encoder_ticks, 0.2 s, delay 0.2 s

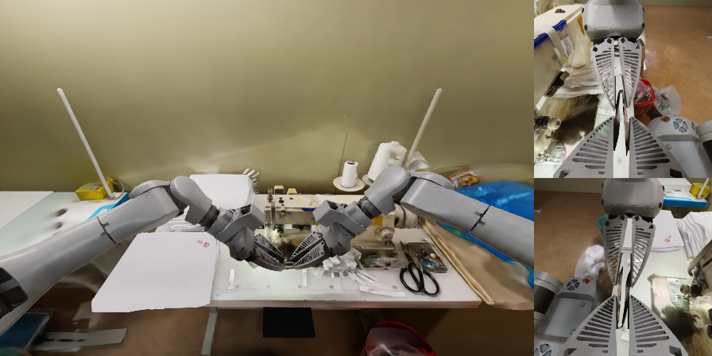R joints -12 -58 -47 -106 21 -24 69, 449 -57 129, -7 67 -74, 99 11 0, 18. L joints 15 53 47 -112 -23 35 -60, 446 -9 129, -1 -71 -70, -100 2 0, 23. Base. Camera 52 24 664, 85 1 -53, 0 -100 -1
1907,1389,1512,840,2287,1774,2837,18,2219,2647,2578,769,1788,2445,1370,23,0,0,2048

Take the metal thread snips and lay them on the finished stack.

1908,1390,1512,841,2287,1774,2841,36,2219,2647,2578,769,1788,2445,1370,13,0,0,2048
